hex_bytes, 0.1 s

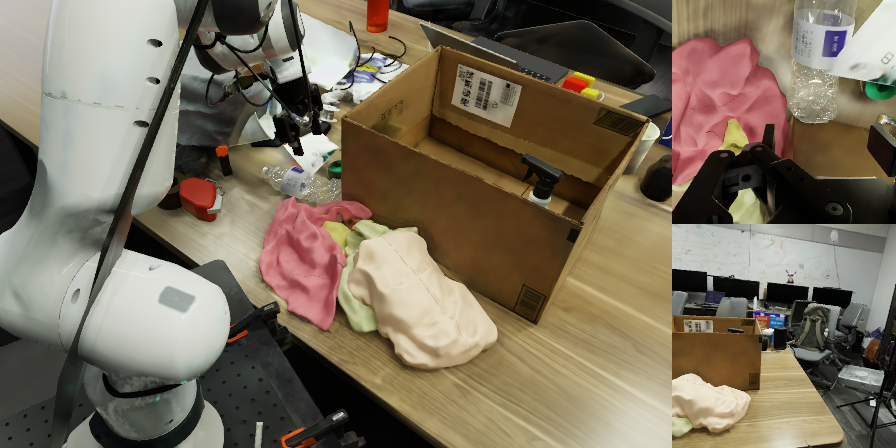R -61 682 910, 22 97 -13, 44 2 90, 76. Camera 845, 0 71 70, 100 0 0

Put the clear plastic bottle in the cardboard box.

7FE7FC802800800800238
